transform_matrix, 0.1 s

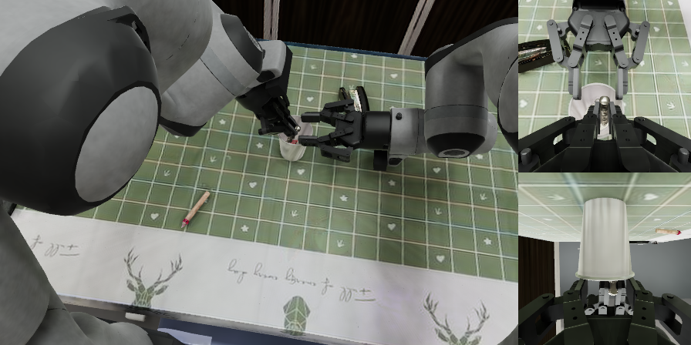R 489 -3 99, -5 98 -18, -100 -5 0, 44. L 479 36 111, 2 -56 -83, -100 -5 2, 9. Camera 6 -5 812, 45 10 -89, 20 -98 0
right matrix: 0.010 -0.999 -0.051 0.489 -0.176 -0.052 0.983 -0.003 -0.984 -0.001 -0.177 0.099; gripper: 0.044
left matrix: 0.052 -0.999 0.016 0.479 -0.830 -0.052 -0.555 0.036 0.555 0.015 -0.831 0.111; gripper: 0.009

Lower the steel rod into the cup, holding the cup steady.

right matrix: 0.011 -0.999 -0.050 0.488 -0.176 -0.051 0.983 -0.003 -0.984 -0.002 -0.176 0.095
left matrix: 0.035 -0.999 0.025 0.488 -0.817 -0.043 -0.575 0.031 0.576 0.000 -0.817 0.107; gripper: 0.000
